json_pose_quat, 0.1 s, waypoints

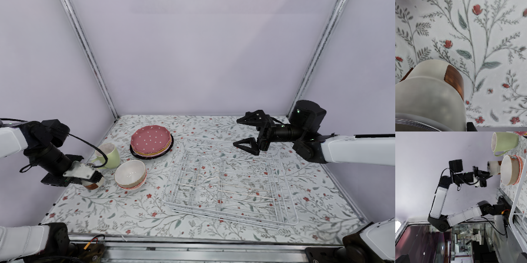R 269 -112 267, 0 100 -1, -2 -1 -100, 91. L 197 440 105, 9 0 -100, -99 12 -9, 6. Camera -93 8 579, 77 2 -64, 2 -100 -1
{"right": {"position": [0.269, -0.112, 0.267], "rotation": [0.703, -0.711, 0.006, 0.008], "gripper": 0.091}, "left": {"position": [0.197, 0.440, 0.105], "rotation": [0.032, -0.662, 0.749, -0.030], "gripper": 0.006}}

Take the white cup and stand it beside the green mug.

{"right": {"position": [0.269, -0.111, 0.267], "rotation": [0.701, -0.713, 0.008, 0.008]}, "left": {"position": [0.184, 0.437, 0.085], "rotation": [0.009, -0.665, 0.747, -0.015], "gripper": 0.000}}
